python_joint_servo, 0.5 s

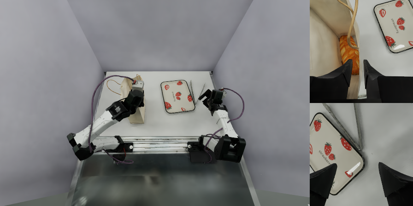R joints -9 62 43 -22 6 35, 313 -353 157, 72 -23 -66, -57 -74 -36, 87. L joints -50 62 72 -46 -34 -23, 252 134 303, 85 -16 -50, -17 -98 2, 21. Camera -172 46 972, 50 -1 -86, -1 -100 0
right.servo_j([-0.157, 1.090, 0.756, -0.379, 0.109, 0.609])
right.gripper.move(0.087)
left.servo_j([-0.879, 1.088, 1.251, -0.796, -0.590, -0.406])
left.gripper.move(0.021)

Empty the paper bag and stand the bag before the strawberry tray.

left.servo_j([-0.869, 1.093, 1.225, -0.773, -0.567, -0.381])
left.gripper.move(0.000)
